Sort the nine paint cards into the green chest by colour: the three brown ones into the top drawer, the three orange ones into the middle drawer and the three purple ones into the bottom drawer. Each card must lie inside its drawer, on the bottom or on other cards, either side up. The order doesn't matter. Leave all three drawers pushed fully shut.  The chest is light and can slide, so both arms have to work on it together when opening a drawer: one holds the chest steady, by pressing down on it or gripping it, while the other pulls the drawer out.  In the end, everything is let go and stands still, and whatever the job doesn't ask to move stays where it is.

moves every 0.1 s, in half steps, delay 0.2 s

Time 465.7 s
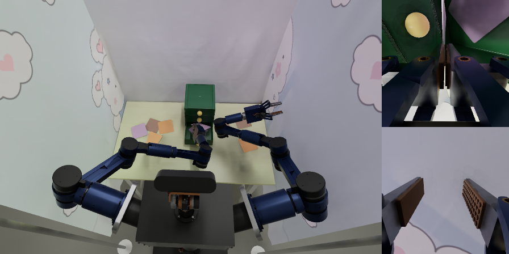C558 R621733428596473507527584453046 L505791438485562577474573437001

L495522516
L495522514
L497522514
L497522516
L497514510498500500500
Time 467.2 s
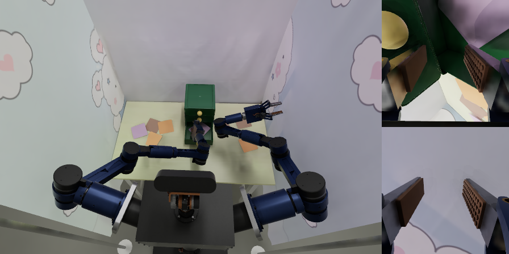C558 R621733428596473507527584453046 L504800445485563576473572436044

L502492492
L503486484
L505484480
L505484480
L503480488500500500509
L502474494500500500509
L502476496502500500506
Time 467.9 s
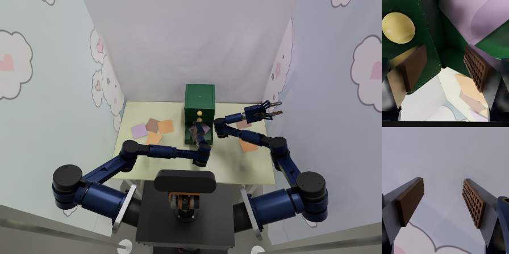C558 R621733428596473507527584453046 L504796441484563576473572436045

L502482498502500500494
L502484498500500500495
L500492498500500500495
hold
hold
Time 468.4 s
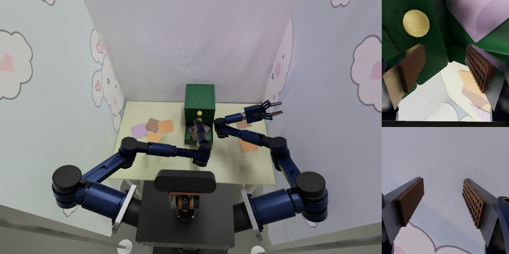C558 R621733428596473507527584453046 L505791440484562577473572436046

hold
L476496509504488498500
L421488528512464491500
L386480536517452487500
L407482527516462491500
L461494512506484498500
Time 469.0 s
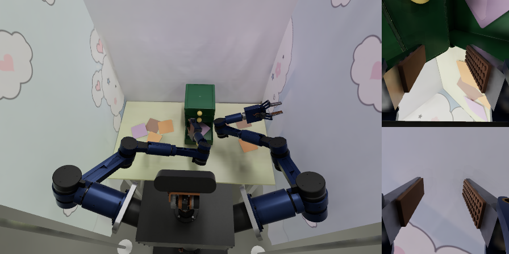C558 R621733428596473507527584453046 L494789443473558577489577437046

L494500500
hold
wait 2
L480508509500494498500
L423526526498476492500
L354544544499454486500
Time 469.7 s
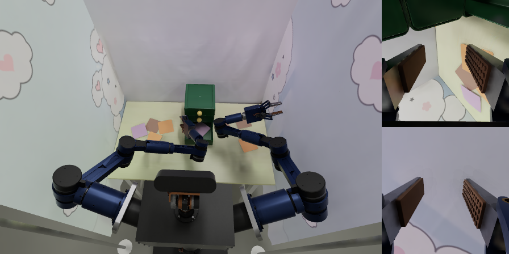C558 R621733428596473507527584453046 L484788446465556575499580440046

L300556549501438484500
L270558539503430482500
L265552523505428484500
L286542508507434488500
L330528497510448491500
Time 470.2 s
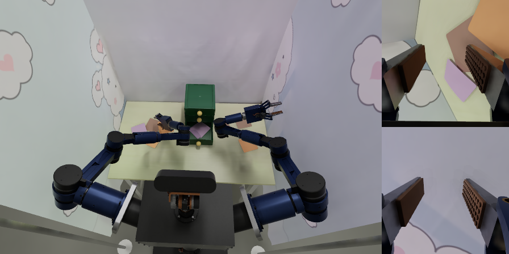C558 R621733428596473507527584453046 L438801456441562551540578452046

L396514496506468496500
L462504498500488498500
L494500498
hold
hold
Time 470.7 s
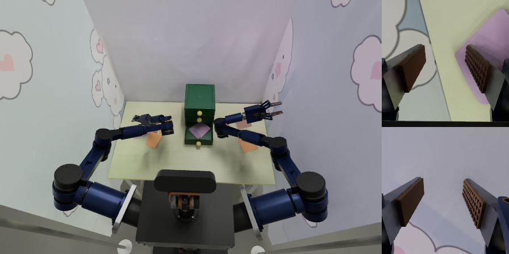C558 R621733428596473507527584453046 L407806455430564532558577472046

hold
L500512500
L500524500
L500520498
L500514498
L500516500
L500516500
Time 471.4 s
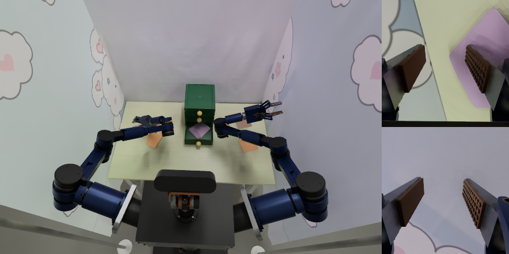C558 R621733428596473507527584453046 L408810455431565532558576472046

L500512498
L500508498
L500508500
L492504492500496500500
L481502483500492500500
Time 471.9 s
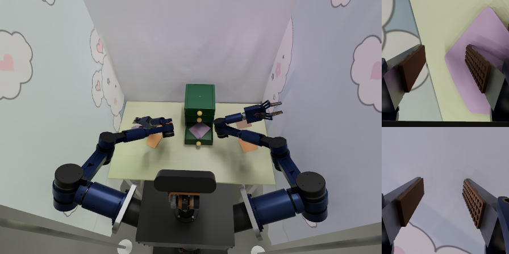C558 R621733428596473507527584453046 L407813455431564533558577472046

L485502489
L485502489500494500500
L479502483500492500500
L485502489
L487500487500492500500
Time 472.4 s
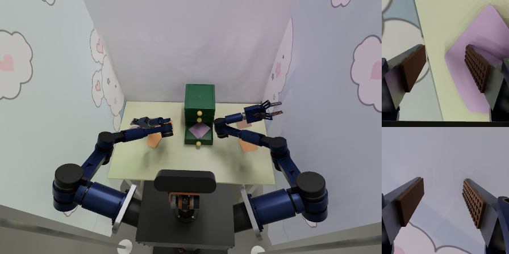C558 R621733428596473507527584453046 L403813453429564529559577476045

L485500479500488500500
L485500479500488500500
L485500481500488500500
L489502477500490500500
L491502474500490500500
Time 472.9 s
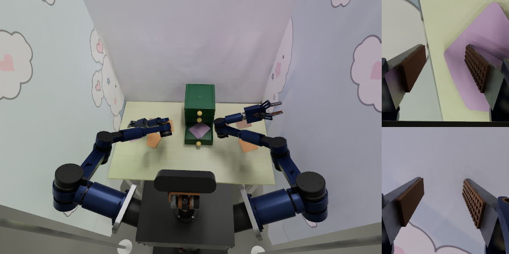C558 R621733428596473507527584453046 L399813448426564522561577481045

L490502472500488500500
L493500476500490500500
L495500478500492500500
L497500474500490500500
L498500472500490500500
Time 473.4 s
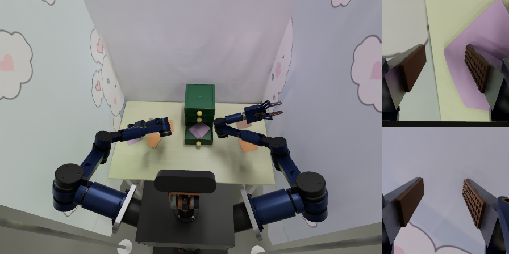C558 R621733428596473507527584453046 L396813441424564515562577488045

L501502474500490498500
L501500474498490500500
L503500474498492500500
L504500472500492500500
L502500472500490500500
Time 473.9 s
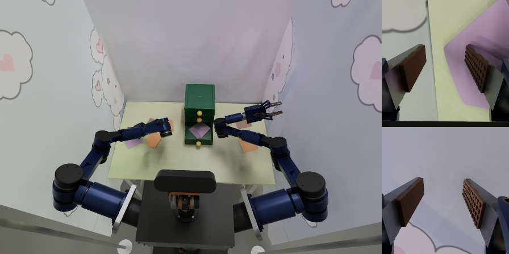C558 R621733428596473507527584453046 L396813434423564507563577493045

L503502482500494500500
L505500484500494500500
L507500476500492500500
L507500474500492500500
L507500474500492500500
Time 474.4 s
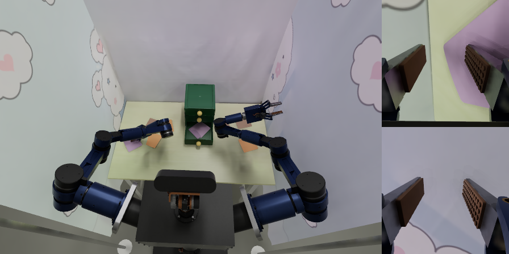C558 R621733428596473507527584453046 L397813428423564501564577499045

L507500478500492500500
L507500478500494500500
L509502475500494500500
L509500473500494500500
L509500473500494500500
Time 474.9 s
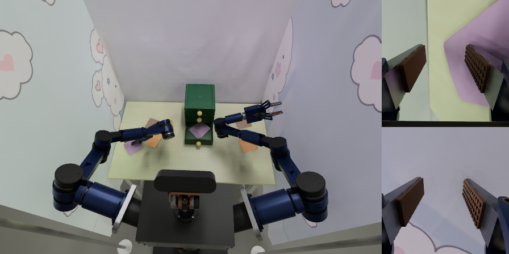C558 R621733428596473507527584453046 L399813421423563496563577503045

L509502475500494498500
L509500475500494498500
L509500475500494500500
L511500473500494500500
L513500473
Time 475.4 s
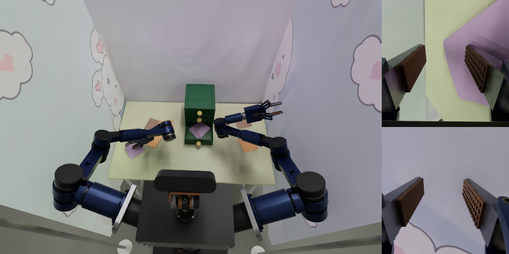C558 R621733428596473507527584453046 L401813414424564491563577508045

L511500475500496500500
L505500484
L505500484500496500500
L511500477
L511500475498496500500
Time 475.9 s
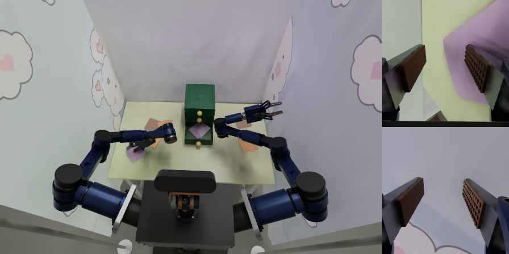C558 R621733428596473507527584453046 L404813408424564488563577510045

L511502473498494500500
L513502473500494500500
L507500484
L507500484500498500500
L511500475500496500500
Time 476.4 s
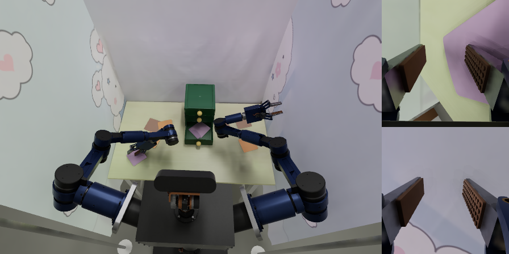C558 R621733428596473507527584453046 L406813402425564484562577513045

L511500473500494500500
L511500473
L511500475500496500500
L507500482
L507500482500496500500
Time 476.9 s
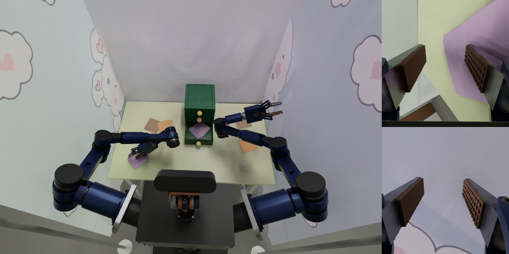C558 R621733428596473507527584453046 L409813395425564481562577516045

L509500475
L509500475500496500500
L509500475
L511500473500496500500
L507500482
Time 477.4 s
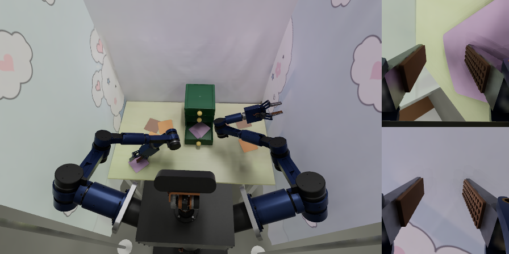C558 R621733428596473507527584453046 L411813389426564479561577518045

L505500484
L507500476
L507500476
L507500478
L507500480500498500500
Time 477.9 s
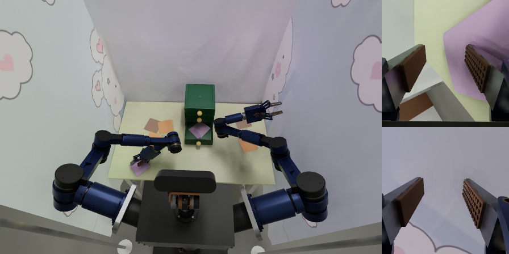C558 R621733428596473507527584453046 L413813383426564477561577519045

L505500482
L503500484
L503500486
L503500486
L503500486
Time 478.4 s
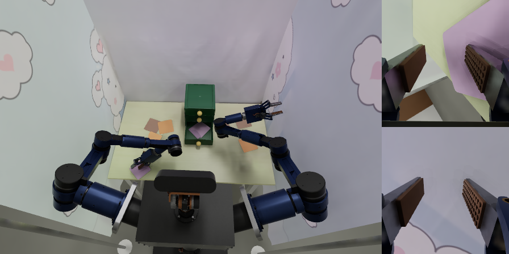C558 R621733428596473507527584453046 L415813378427564477561577520045

L501500488
L501500490
L502500492
L502500492
L502500492
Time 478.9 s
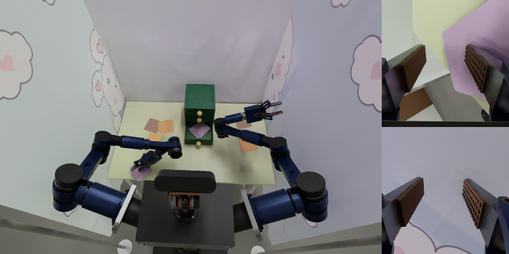C558 R621733428596473507527584453046 L415813375427564477561577520045

L502500492
L502500494
L502500494
L502500496
L500502496
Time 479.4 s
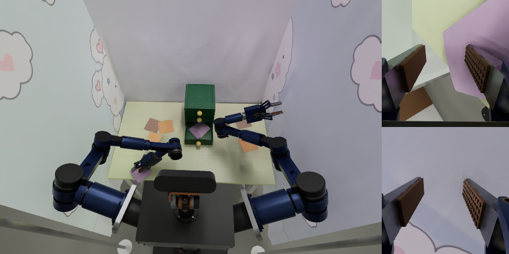C558 R621733428596473507527584453046 L416812373427564477561577520045

L500500494
hold
L500500498
L500500496
L502500494
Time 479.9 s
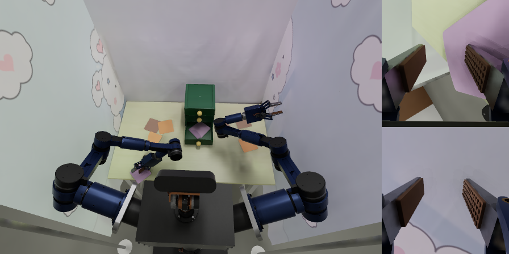C558 R621733428596473507527584453046 L416812372427564477561577519045

L502500494
L500500496
L500500496
L500500496
hold
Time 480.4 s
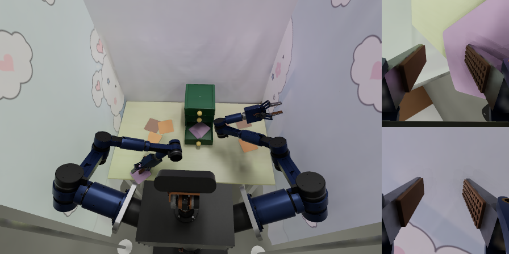C558 R621733428596473507527584453046 L416812371427564477561577520045

hold
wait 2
L501500490
L501500482
L501500482
L501502482
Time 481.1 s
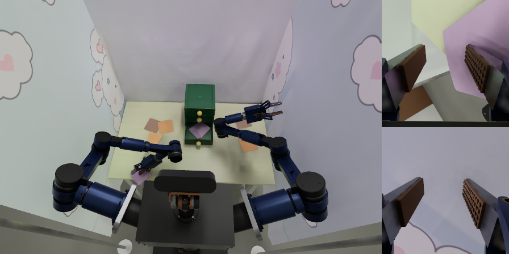C558 R621733428596473507527584453046 L416812369427564477561577520045

L501502488
L500500496
hold
L500496498
L500494500
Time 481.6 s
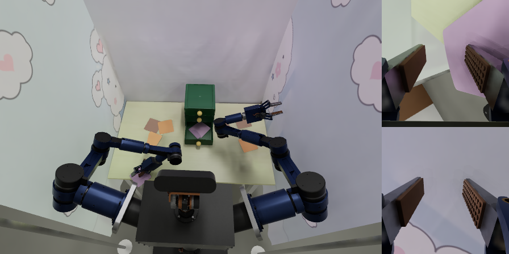C558 R621733428596473507527584453046 L417813366426564477561577519045

L500484502
L500474500
L500472500
L500474502
L500480502
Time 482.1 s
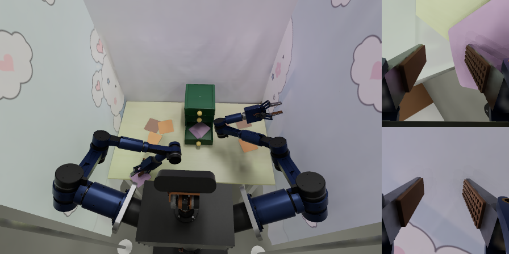C558 R621733428596473507527584453046 L417809365427564477561577519045

L500492502
hold
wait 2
L504502506500504502500
L515508519505514510500
L530508528509524520500
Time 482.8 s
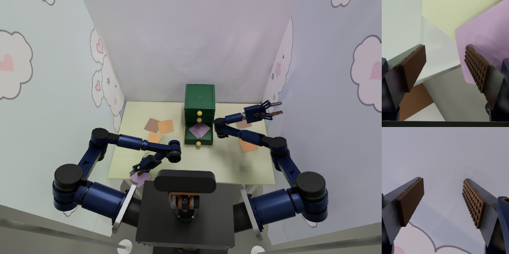C558 R621733428596473507527584453046 L417805366426564477561577519045

L541502520509528526500
L542494504507524524500
L532492494505516514500
L516498495502506504500
hold
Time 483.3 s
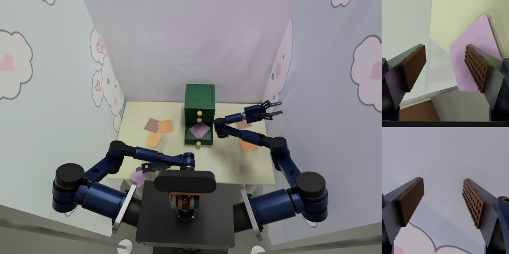C558 R621733428596473507527584453046 L425805371413550498549586514045

hold
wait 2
L508502492496504502500
L525508475492510504500
L541514452488514507500
L551510437486518509500
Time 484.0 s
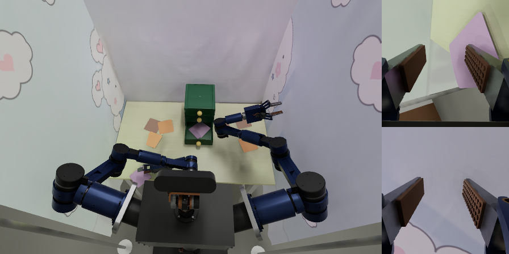C558 R621733428596473507527584453046 L427805370412548501548587511045

L549504437486516509500
L531502454490510505500
L511500479
L502500496
hold
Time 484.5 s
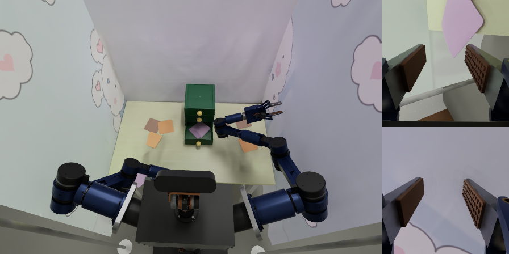C558 R621733428596473507527584453046 L437807357410543507543590496045

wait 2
L498512500
L498524500
L498526498
L498526498
L498526498
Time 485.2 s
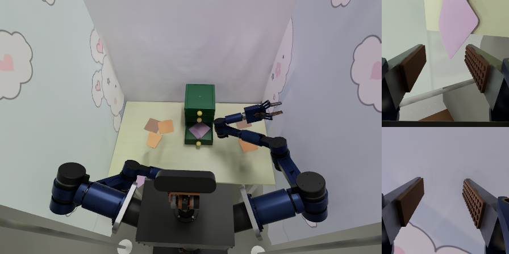C558 R621733428596473507527584453046 L437810357410542508542591496045

L498526498
L498528498
L500516498
L492508498
L482514501
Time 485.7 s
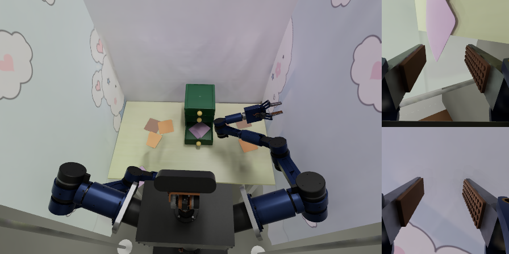C558 R621733428596473507527584453046 L436817357410543507542590496045

L474510503
L472502502
L472500504
L470500504
L470500504
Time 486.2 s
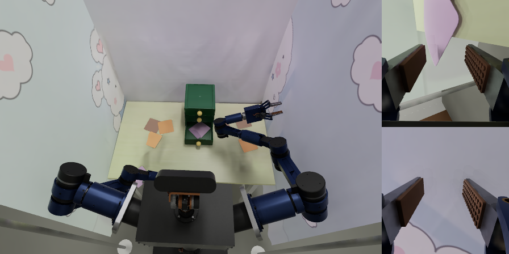C558 R621733428596473507527584453046 L431819358410542507542591496045

L480502503
L484502501
L482500501
L488496501500500500495
L496492500500500500495
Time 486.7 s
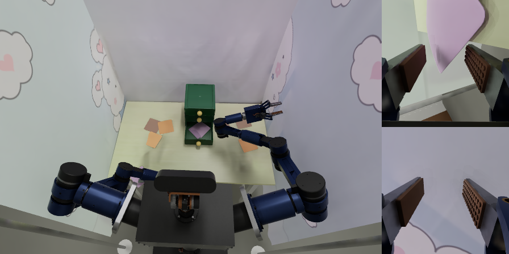C558 R621733428596473507527584453046 L425819358410542507542591496045

L500488502500500500489
L500486502500500500489
L498484500500500500489
L496482500500500500489
L494480502500500500489
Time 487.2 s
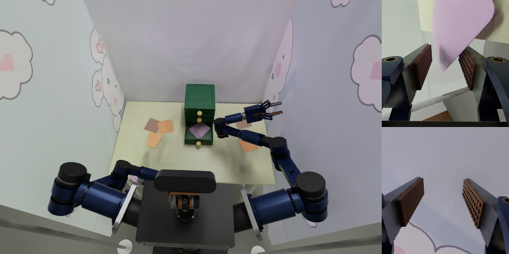C558 R621733428596473507527584453046 L424816358410542507542591496031

L494480502500500500489
L494480502500500500490
L492480502500500500491
L496478502500500500493
L498474502502500500495
